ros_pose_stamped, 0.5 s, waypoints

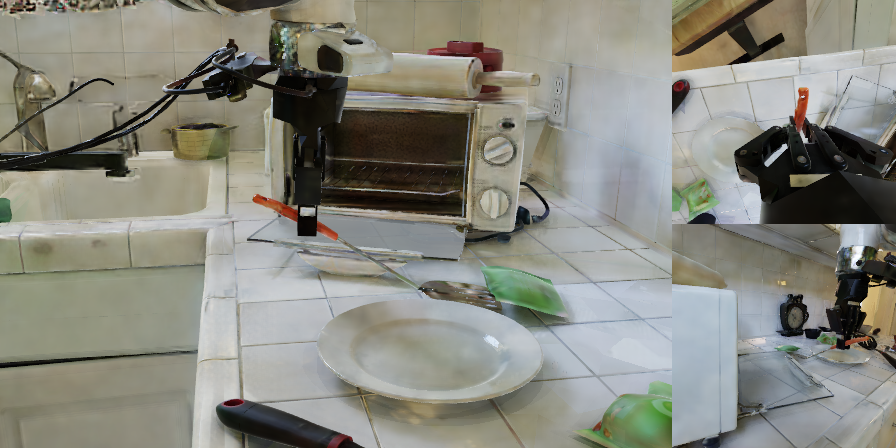R 503 64 99, -2 6 -100, 45 89 4, 16. Camera 172 -631 330, 45 85 -29, 88 -47 0
pose: {position: {x: 0.5033, y: 0.0636, z: 0.0991}, orientation: {x: -0.230, y: -0.973, z: -0.027, w: 0.018}}
gripper: {position: 0.0159}

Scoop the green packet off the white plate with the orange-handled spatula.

pose: {position: {x: 0.5808, y: 0.0041, z: 0.0963}, orientation: {x: -0.178, y: -0.983, z: -0.011, w: 0.034}}
gripper: {position: 0.0002}
